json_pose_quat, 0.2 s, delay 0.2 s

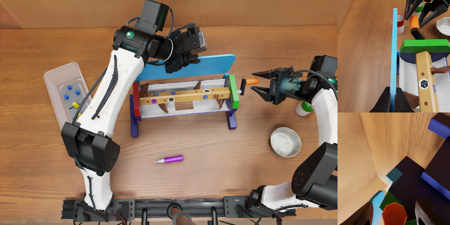R 384 -255 204, 50 67 -55, -71 -5 -70, 45. L 410 -48 301, 11 -79 -61, -99 -7 -8, 5. Camera 29 40 917, 33 -1 -94, -2 -100 1
{"right": {"position": [0.384, -0.255, 0.204], "rotation": [0.474, -0.724, 0.501, -0.018], "gripper": 0.045}, "left": {"position": [0.410, -0.048, 0.301], "rotation": [0.273, 0.644, -0.624, 0.349], "gripper": 0.005}}

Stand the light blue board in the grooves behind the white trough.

{"left": {"position": [0.406, -0.049, 0.283], "rotation": [0.288, 0.649, -0.621, 0.334], "gripper": 0.000}}
